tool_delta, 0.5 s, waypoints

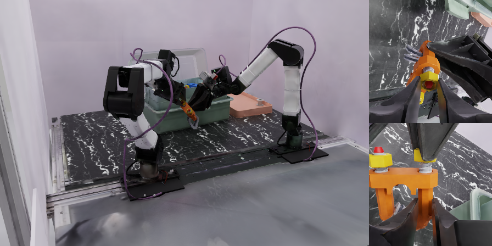R 16 426 1248, -83 15 -54, -54 -44 72, 17. L -15 386 1207, 18 65 73, 49 -71 51, 22. Camera 583, 0 37 93, 100 0 0

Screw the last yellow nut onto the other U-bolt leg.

R497501498499499500483 L495492512500500525478
